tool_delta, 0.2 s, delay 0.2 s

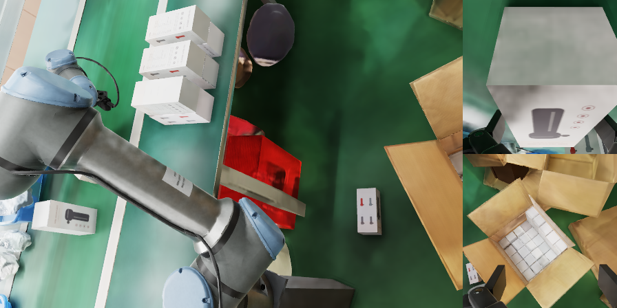R 188 436 96, 18 89 42, 93 -1 -38, 88. L -969 786 400, -40 74 -53, 80 0 -60, 88. Camera 1584, -49 81 32, 86 51 0

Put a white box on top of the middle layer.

L500500500500500500486
